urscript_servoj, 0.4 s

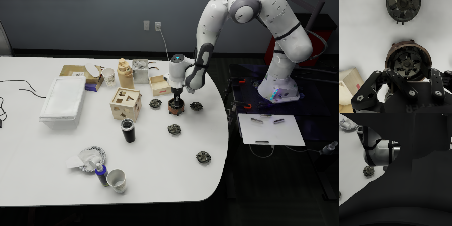R joints 0 45 0 -123 -4 167 2, 531 6 59, -1 0 -100, -1 100 0, 62. Camera 533 977 1140, 3 -64 -77, -100 -4 0
servoj([-0.0041, 0.7778, -0.0038, -2.1383, -0.0615, 2.9161, 0.0270])
rq_move(74)

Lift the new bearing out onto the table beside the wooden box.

servoj([-0.0026, 0.7898, -0.0049, -2.1315, -0.0602, 2.9214, 0.0275])
rq_move(75)
